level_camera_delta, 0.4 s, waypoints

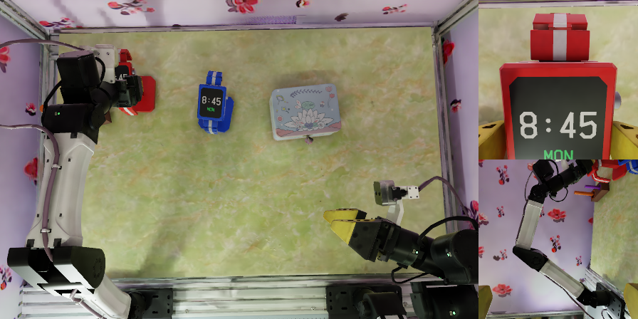R 163 536 -58, -93 13 34, 16 98 7, 93. L -292 719 255, -1 82 58, 100 1 0, 66. Camera 862, 0 100 9, 100 0 0

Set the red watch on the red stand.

R500500500500500500499 L502503501501502499486
